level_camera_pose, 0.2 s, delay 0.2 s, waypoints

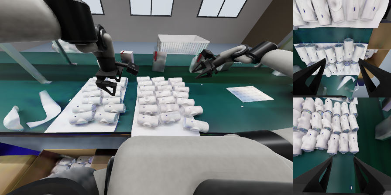R 309 263 456, -65 75 10, -3 -15 99, 58. L -137 237 293, -1 100 3, -1 3 -100, 89. Base. Camera 390, 1 72 69, 100 -2 0
R577566364435575510497485599058 L466559323499600503499503400089 B500500500

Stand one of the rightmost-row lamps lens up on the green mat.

R576569373432573512499483598058 B500500501
